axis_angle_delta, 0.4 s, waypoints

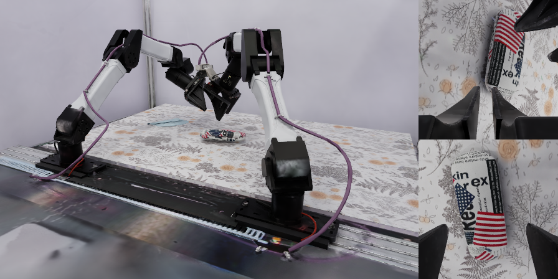R 411 30 99, -3 51 -86, 99 10 3, 83. L 473 132 99, 4 -88 -47, -71 -36 61, 12. Camera -578 -427 383, 84 43 -33, 46 -89 0

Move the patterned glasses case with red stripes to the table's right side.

right position: -0.7 -0.3 -1.1; rotation: -0.04 0.99 0.15 3.2; gripper: 8.4
left position: 0.1 0.2 0.1; rotation: -0.60 -0.69 0.42 0.3; gripper: 1.1
